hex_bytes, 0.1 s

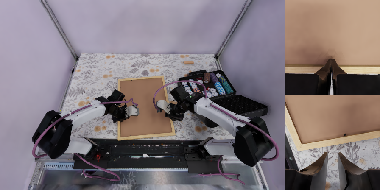R 164 783 306, -39 92 3, 11 1 99, 20. L -136 826 311, 41 91 2, 10 -2 -99, 0. Camera 854, -1 86 51, 100 2 0

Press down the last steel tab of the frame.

800800800800800800C6A87F7D4778832881821FFF
